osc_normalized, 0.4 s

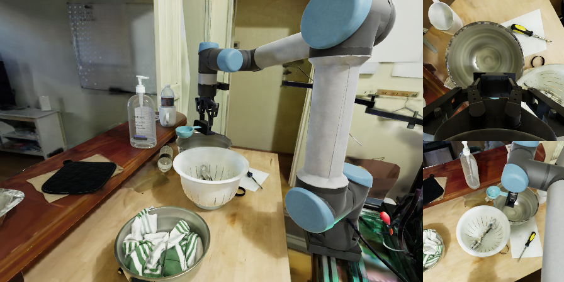R 481 -251 243, 0 0 -100, -77 64 0, 50. Camera 267 619 517, 19 -91 -38, -97 -23 4

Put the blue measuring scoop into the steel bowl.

[-0.028, -0.132, -0.584, 0.000, 0.000, 0.000, 0.77]
